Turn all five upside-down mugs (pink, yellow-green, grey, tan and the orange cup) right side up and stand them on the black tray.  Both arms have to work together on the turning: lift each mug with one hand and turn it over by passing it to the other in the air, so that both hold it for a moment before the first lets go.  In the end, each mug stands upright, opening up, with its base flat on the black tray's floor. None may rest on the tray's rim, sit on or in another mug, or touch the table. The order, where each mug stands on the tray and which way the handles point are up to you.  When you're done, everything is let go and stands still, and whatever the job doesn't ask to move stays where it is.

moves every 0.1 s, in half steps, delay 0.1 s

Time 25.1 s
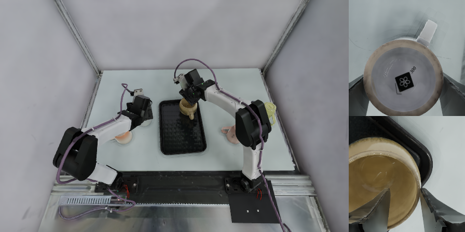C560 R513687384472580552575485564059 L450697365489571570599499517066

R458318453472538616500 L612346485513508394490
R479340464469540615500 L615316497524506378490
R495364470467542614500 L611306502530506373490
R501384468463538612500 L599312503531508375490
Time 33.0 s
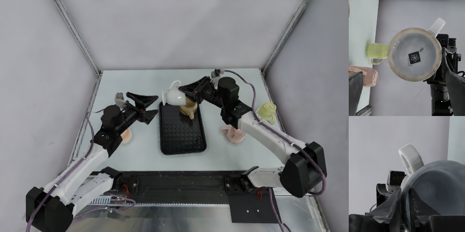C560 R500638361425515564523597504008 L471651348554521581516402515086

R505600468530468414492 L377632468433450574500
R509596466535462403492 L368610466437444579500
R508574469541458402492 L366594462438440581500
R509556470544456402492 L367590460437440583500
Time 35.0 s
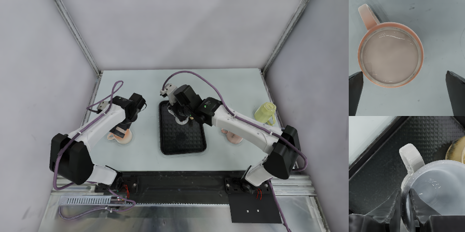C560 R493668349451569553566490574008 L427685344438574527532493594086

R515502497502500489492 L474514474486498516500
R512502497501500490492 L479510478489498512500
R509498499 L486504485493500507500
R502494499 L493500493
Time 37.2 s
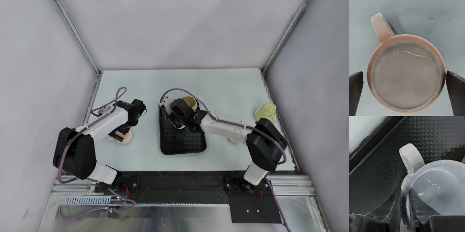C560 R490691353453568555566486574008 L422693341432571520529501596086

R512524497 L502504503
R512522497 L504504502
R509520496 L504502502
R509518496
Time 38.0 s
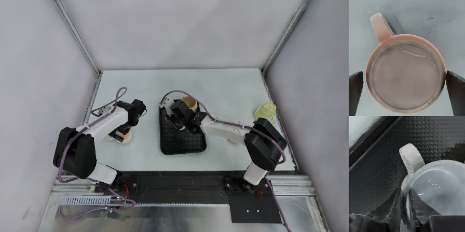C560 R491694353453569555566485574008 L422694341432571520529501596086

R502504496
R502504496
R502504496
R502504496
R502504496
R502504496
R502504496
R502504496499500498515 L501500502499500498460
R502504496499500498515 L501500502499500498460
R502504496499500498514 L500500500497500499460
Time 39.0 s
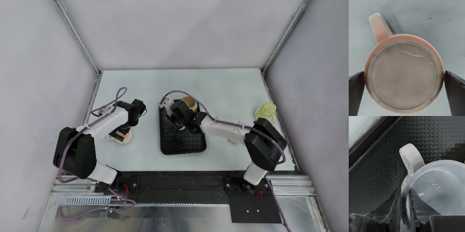C560 R491694353453569555566485574015 L422694341432571521529500596083

L503500501498500501460
L500500500498500501460
hold
hold
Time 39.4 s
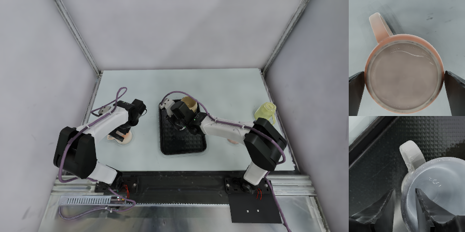C560 R491695353453569555566486574022 L422694342432571520529500596083

R503498498499500498500 L498496494496500500490
R508498495497502495500 L497492488494500502490
R514492489493502493500 L499480484491502501490
R520484483491502489500 L501470480489502498490
R506448477488504496500 L532448494496510483490
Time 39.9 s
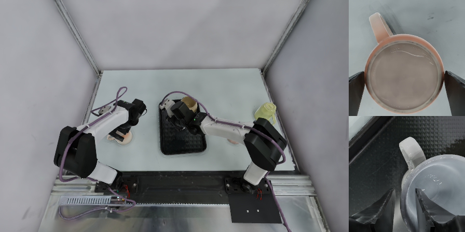C560 R492695352455571554566486574022 L422693340432571518529503596083

R494412468484504505500 L560428511505518468490
R472354471473514543540 L607400536529536441490
R454310470464522580540 L642378551547550418490
R465300482457528604528 L655364552562556405490
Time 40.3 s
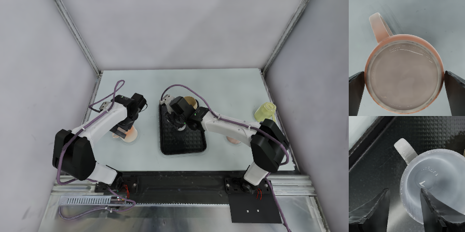C560 R491685349453572550570496572046 L431686343446581524535496593083

R482304497454532613500 L658356557568560399490
R506326513451534612500 L653356556573560398490
R513344516451532612500 L649356554573560398490
R525366510450528611500 L640354548575558399490
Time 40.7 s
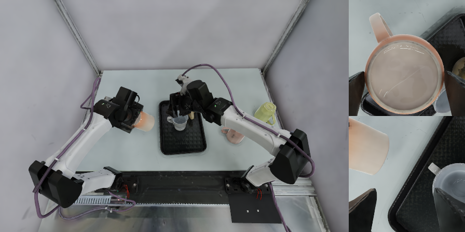C560 R491656352429548552570551550062 L452669347500583556544450575083

R533374510452528610500 L632344543580556399490
R542374513453528609500 L627332542583552399490
R549370516456528609500 L622320538587550399490
R559370517458526605500 L615322535581544405490
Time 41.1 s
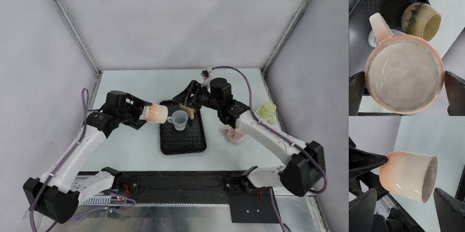C560 R498646355423528557548585523062 L464662350535566566532425558083

R566376517461526601500 L607326529577538412490
R569402518472522582500 L596346524565532427490
R570430517482518564500 L590370521555526441490
R551480512494512535500 L574402507539524458490
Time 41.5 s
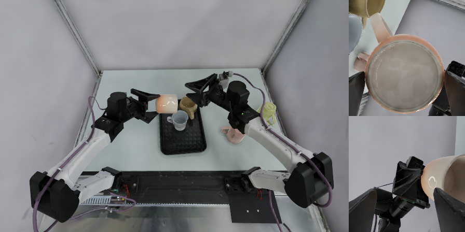C560 R509633359426507567509600499062 L476655356559539571511409541083

R530520507498506511500 L557426499529520472490
R509524499 L534424494528514477490
R502508496 L523420492529512479490
R501492497508498502500 L519414493532510479490
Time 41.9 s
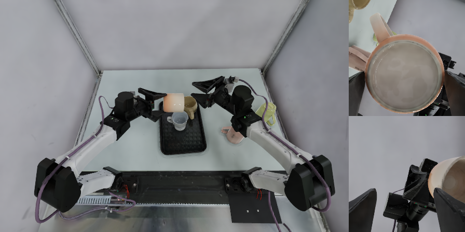C560 R514636360429505571500600493062 L483656357564536568508409541083

R501490497508498502500 L516412492532510479490
R501492497507498500500 L516412492532510479490
R501494497507498500500 L515414493532510479490
R502496499 L515416493532508479490
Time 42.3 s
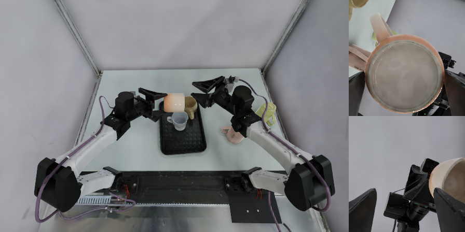C560 R514635360429504571500600495062 L483655357565535568507409540083

R502496499 L511422495530506483490
L508432497526504485490
L503446501521502489490
L499464506516500492490
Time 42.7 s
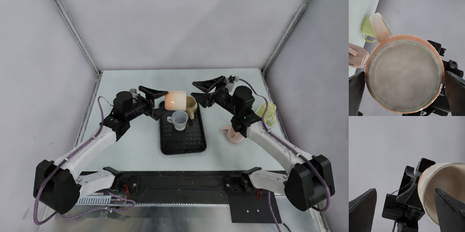C560 R514635360429502570499600497062 L485648356570524567502405531083

L498480508509498496490
L497492507506498498490
L499500506
L496504505
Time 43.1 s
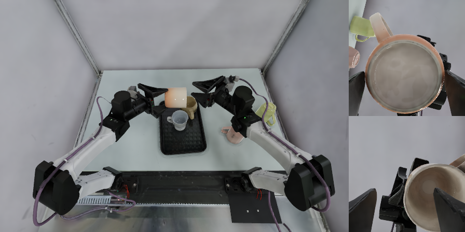C560 R514635360429502570500600498062 L485644356571519568500404526083

L498506504
L498508504
L501508502
L499508503
L499508503
L499508503
L499508503
L501508502
R495498503500502500500 L499508503
R490494507503504501500 L500508500
R473494506 L499508503
R458494505506502501500 L499506503
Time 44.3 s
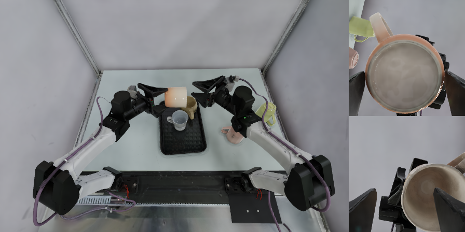C560 R514635360429502571500600498062 L485644356571518568500403526083

R446494504 L499506503
R443492504504500502500
R454482503506500501500
R461472502507500503500
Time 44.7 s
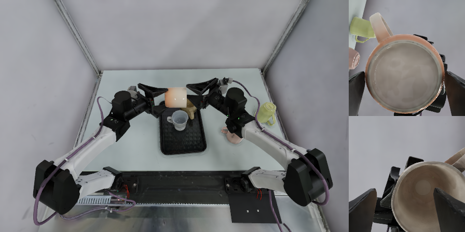C560 R507639360428504569501600496062 L485645356570519568500404527083

R472466501508500505468
R477470501507498503468
R482476502507498503477
R485476503507500503500
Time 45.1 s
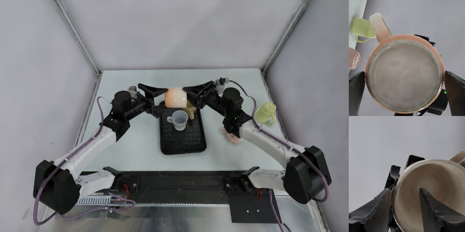C560 R505638359428504569502600496030 L485645356570519568500404527083

R485476503507500503500
R487474501507500503500
R487474501507498503500
R487474501507498503500
R487478501505498504500
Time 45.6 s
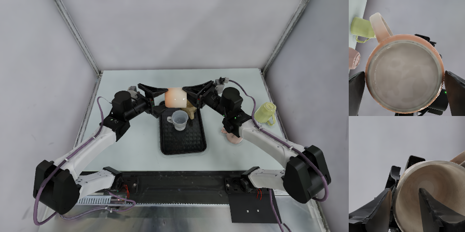C560 R504637360428503569501600497030 L485645356570519568500404527083

R491486501
R497494502
hold
hold
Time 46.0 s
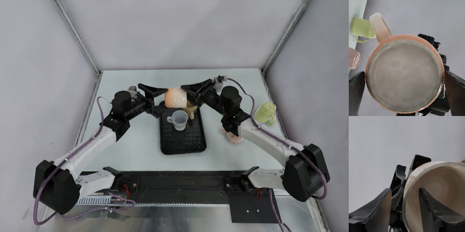C560 R502635360427501568500600499030 L485645356570519568500404527083

hold
hold
hold
hold
R503500501500502500470
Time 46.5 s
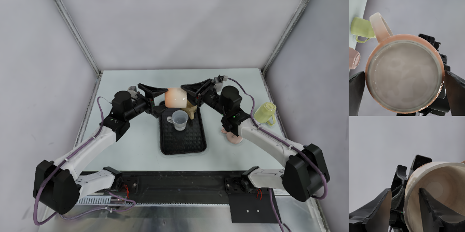C560 R502635360427501568500600499030 L485645356570519568500404527083

R502500499500502500470
R502500499500502500480
R502496499503500501493
R502496499503500501493
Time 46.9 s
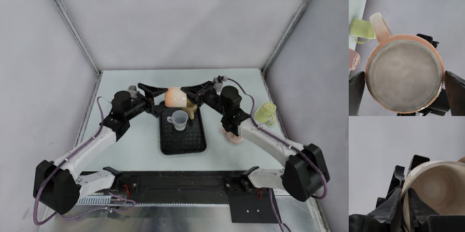C560 R502635360427502568500600498007 L485645357570519569501403526083

R502496499503500501493
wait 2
L501502497497500499514
L501502497497500499505
L501502497497500499505
hold
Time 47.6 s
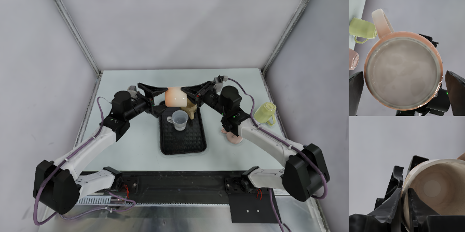C560 R503636360427502569501600499007 L485645357570519569500404527086

R501496497
R501496497
R499496498 L493510481495506503500
R499496498 L488518463490512507500
R499496498 L464510440489518505500
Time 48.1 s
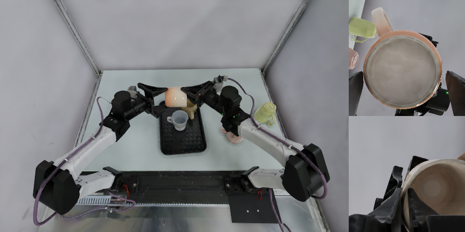C560 R503636360427502569501600499007 L485644355572519567500404527086

R499496498 L439506427491522504500
R499518484506494487494 L398488468502504503476
R499540469510488472494 L377474508513490501476
R506574446519478448494 L443506548515478497482
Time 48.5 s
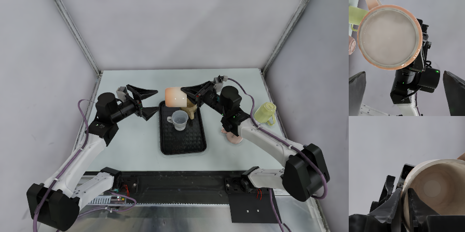C560 R502637360427503568504600500007 L470636350571514569497403522064

R515598424524468430494 L519538571515474493500
R527604409532460413494 L592578550505490497500
R537606402538454404494 L605602537494498499500
R544598412540452400494 L568592525488498503500
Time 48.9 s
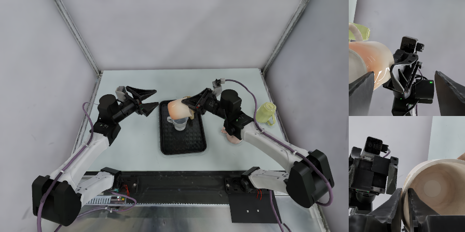C560 R504650350422521559536592515007 L479647355571513569497403522063

R546592420541454397494 L544568510489500505500
R545576430542456399494 L519540507493498504500
R544556439546456401494 L509530506495496503500
R542542444549456402494 L503526505495496503500
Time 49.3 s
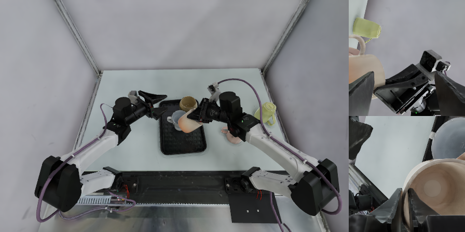C560 R509663340427547549567563539007 L484652356572516568498403525063

R545540452551460403494 L500526507495496503500
R538542456550462408494 L500528507495496503500
R533548459550464411494 L500528507495496503500
R518552462540468429494 L500526504495498503500
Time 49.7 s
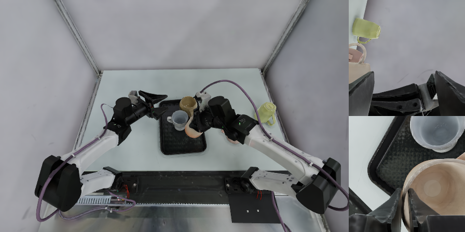C560 R510670332439563547573523564007 L484653356571516569498403526063

R505556468533472443494 L499518503
R507558474517482463494 L500506500
R514570477502490473494
R519556485497496481494
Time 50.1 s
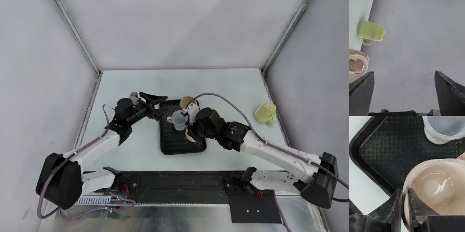C560 R509676326444568547567504574007 L484656357570518569498404527063

R517534496497498485494
R512514500502498489494
R510510501503498491494
R512512500502498489494
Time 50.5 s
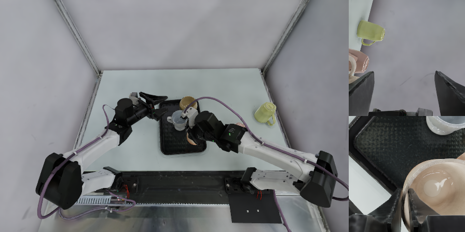C560 R509679326445570546567504574007 L484656357570518569498404527063

R513512499502498489494
R512514497501498490494
R512512497501498490494
R510512493499498491494
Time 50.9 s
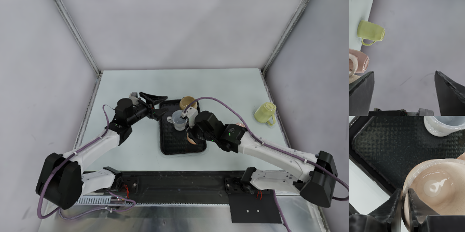C560 R509679326446570547567502575007 L484656357570518569498404527063

R510512493497498492494
R508510495497498495494
R505506497
hold
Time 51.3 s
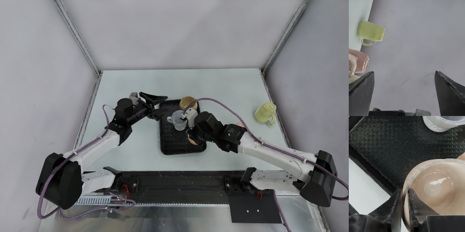C560 R510680325447571546566500575007 L484656357570518569498404527063

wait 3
R489500509503504505494
R479500519507508510494
R469518525508512512494
R462528529510516512494
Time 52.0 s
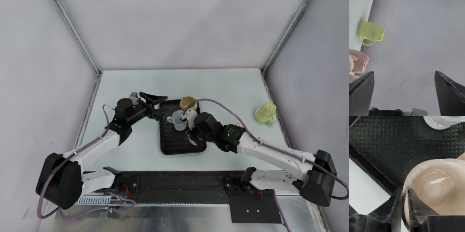C560 R510683326449572547567499575007 L484656357570518569498404527063

R463540524508514509494
R469542518507512507494
R477532512504510507494
R484524508504508507494
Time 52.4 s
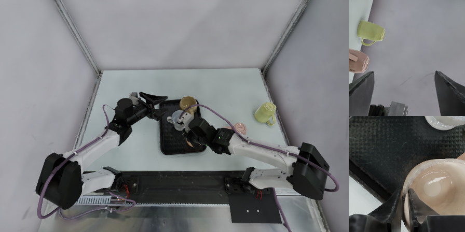C560 R508693327452573548569498572007 L484656357570518569498404527063

R488512508504506507494
R490506507504504507494
R490502507503504505494
R493504504502504503494
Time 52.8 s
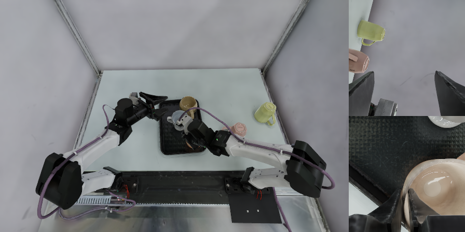C560 R508695327452573548569498572007 L484656357570518569498404527063

R495504503
R497504502
R498504501
R498504501
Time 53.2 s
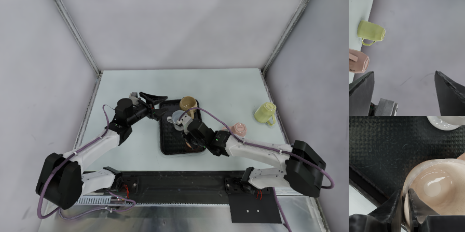C560 R507695327451572549569498572007 L484656357570518569498404527063

hold
hold
hold
hold
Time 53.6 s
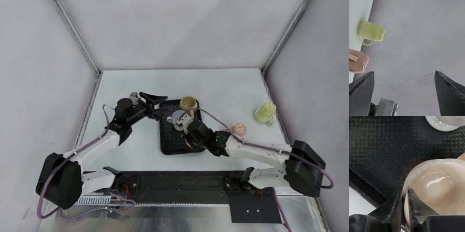C560 R507695328452572550570498571007 L484656357570518569498404527063

hold
R501504497
hold
R501504497
R501504497
R501504497499500498517
R501504497499500498517
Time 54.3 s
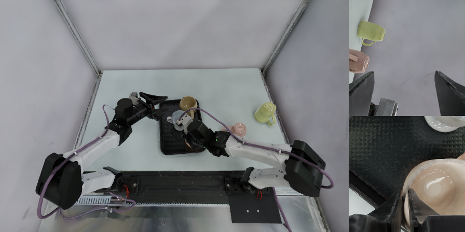C560 R507695328452571551571498571007 L484656357570518569498404527063

R501502497499500498515
R504500495
R503498498
R505498497
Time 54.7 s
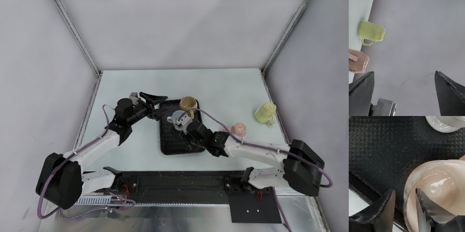C560 R506696328452572550571498571022 L484656357570518569498404527063

R503498498
R510498493498500497500
R515498490496500493500
R521488489493500490500
R525476487492500488500
R521444484492498488500
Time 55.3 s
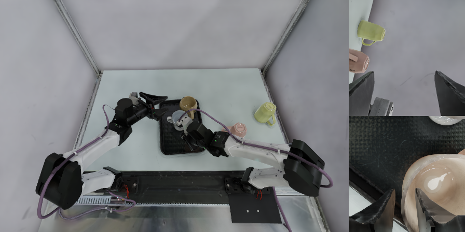C560 R509697326455575549571497571022 L484656357570518569498404527063

R516414485493494490500
R538392504497496499540
R566384522502496506540
R608408542504504509540
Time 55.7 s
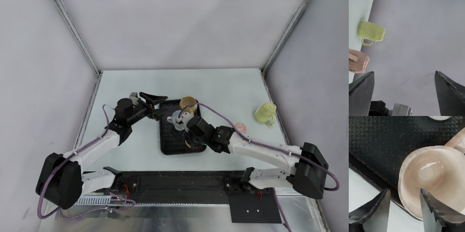C560 R512685326456576547570497571060 L484656357570518569498404527063

R634428561507512510526
R643450567508518509522
R645464566509518506511
R648478564508522505500
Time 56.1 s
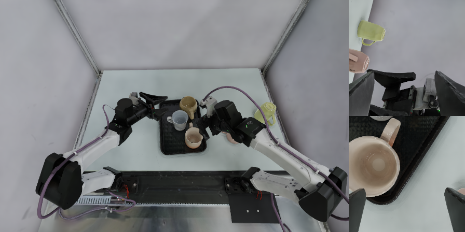C560 R536674339461570560583498556085 L484656357570518569498404527063

R651486564508524505500
R654488565509528503500
R656488568509530503500
R656488576511530502500
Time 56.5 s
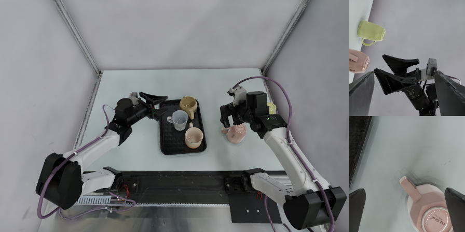C560 R564673350476568569594498534085 L484656357570518569498404527063

R658484583514530503500
R661472591520530501500
R665460598523530499500
R667464597524526496500
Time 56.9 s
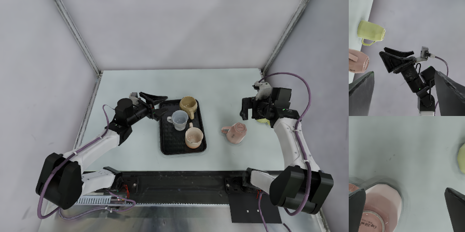C560 R590676359493570571600500510085 L484656357570518569498404527063

R669472596521522496500
R650488582519518497500
R629500571518512495500
R579510544512504497500
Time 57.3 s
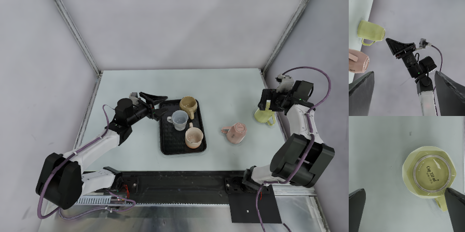C560 R615680369505568573600501493085 L484656357570518569498404527063

R542512528509498499500
R519496519509496499500
R512484518511494498500
R511484514509494496500
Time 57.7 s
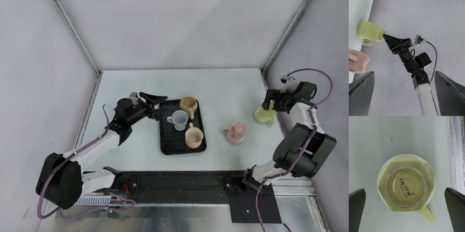C560 R618683371506569573600501491085 L484656357570518569498404527063

R510484512509494496500
R510486512508494497500
R509486511508494497500
R508488509506496498500
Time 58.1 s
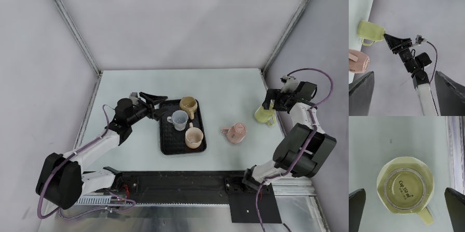C560 R619683371505568574600501492085 L484656357570518569498404527063

R508488509506496498500
R505490508
R503490508
R500492504
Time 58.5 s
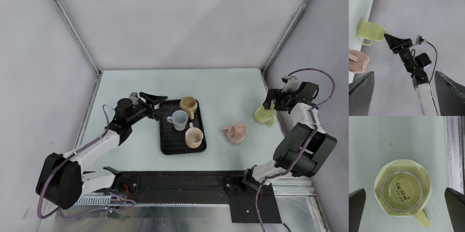C560 R620682372504566575600501494085 L484656357570518569498404527063

R501494502
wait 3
R500500504505502497500
R501502509509502496500
R499522510511502495500
